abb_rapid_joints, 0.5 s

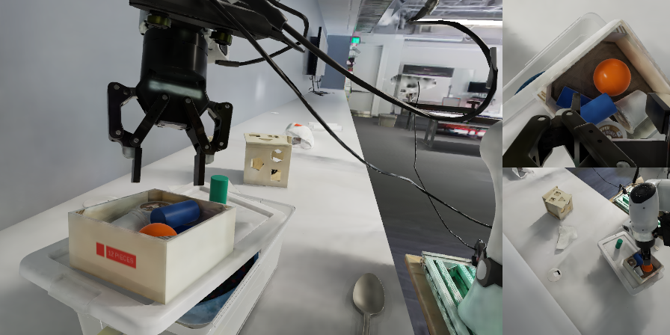R joints 21 8 1 -104 23 112 63, 528 306 217, -14 36 -92, 76 63 13, 67. Camera 354 611 341, 24 -93 -29, -96 -27 7
MoveAbsJ [21.2,8.3,0.6,-104.1,23.4,111.8,63.0], vmax, fine, tool0;
g_MoveTo 66.9;

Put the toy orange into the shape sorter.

MoveAbsJ [22.2,9.7,1.0,-103.1,21.8,112.4,65.4], vmax, fine, tool0;
g_MoveTo 67.3;
